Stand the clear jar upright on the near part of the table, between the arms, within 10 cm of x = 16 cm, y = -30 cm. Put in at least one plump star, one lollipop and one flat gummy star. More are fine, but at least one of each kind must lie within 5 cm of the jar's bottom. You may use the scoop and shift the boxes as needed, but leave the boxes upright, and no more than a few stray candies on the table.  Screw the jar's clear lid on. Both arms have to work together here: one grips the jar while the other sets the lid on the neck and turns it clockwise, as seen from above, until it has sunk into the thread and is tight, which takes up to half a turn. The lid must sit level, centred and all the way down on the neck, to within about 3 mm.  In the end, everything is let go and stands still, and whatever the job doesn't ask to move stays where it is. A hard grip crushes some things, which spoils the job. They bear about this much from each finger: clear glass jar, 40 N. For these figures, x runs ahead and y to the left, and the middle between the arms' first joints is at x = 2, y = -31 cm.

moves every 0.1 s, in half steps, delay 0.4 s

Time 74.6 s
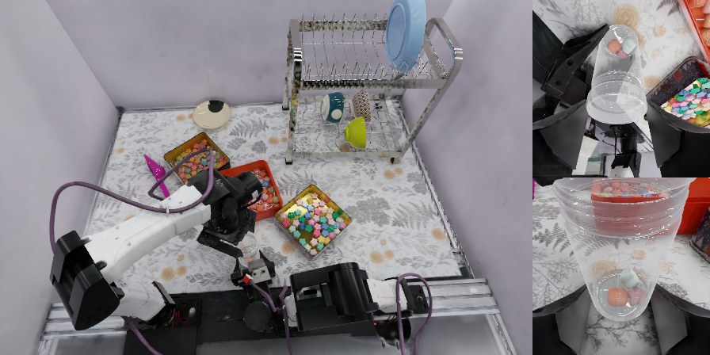C559 R486702314472503596596499528063 L484676312500600499538501592064

L497522499
L497522499
L497522499498514504490
L498522501499530505490
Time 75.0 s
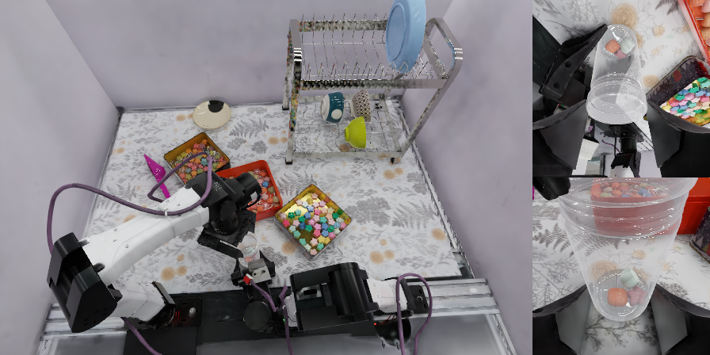C559 R486702314472503596596500528063 L484677312502600501538499592064

L498522501499544505490
L498524501499554505490
L499516503500560504490
L500506500503564501490
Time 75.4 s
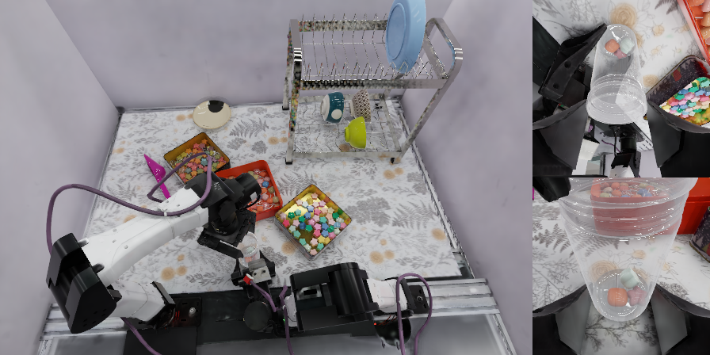C559 R486702314472503596596500528063 L485677312502600501539498592064

L501504502501564502490
L503506501499566503490
L501506502499566503490
L501506502499566503490
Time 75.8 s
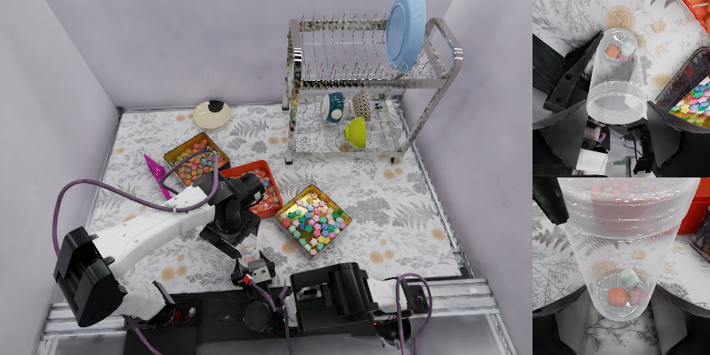C559 R486702314472503596596500528063 L485680312500600501558499582064

L501506502498564501490
L502506503499564503490
L502506503499564503490
L502506503499566503490
